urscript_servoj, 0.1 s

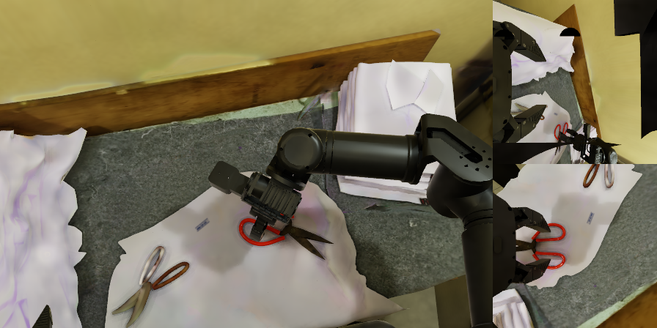R joints -78 -23 91 -91 -144 67 -65, 355 -20 38, 0 0 -100, 77 -64 0, 74. L joints 37 25 81 -147 27 64 -74, 268 436 251, 75 -34 -57, -42 -91 0, 108. Camera 173 67 1015, 31 -6 -95, -20 -98 0
servoj([-1.3700, -0.3983, 1.5853, -1.5835, -2.5129, 1.1691, -1.1396]) # right
rq_move(79) # right
servoj([0.6399, 0.4386, 1.4109, -2.5663, 0.4705, 1.1217, -1.2949]) # left
rq_move(0) # left

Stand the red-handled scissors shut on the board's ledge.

servoj([-1.3581, -0.3889, 1.5863, -1.5712, -2.4883, 1.1729, -1.1271]) # right
rq_move(82) # right
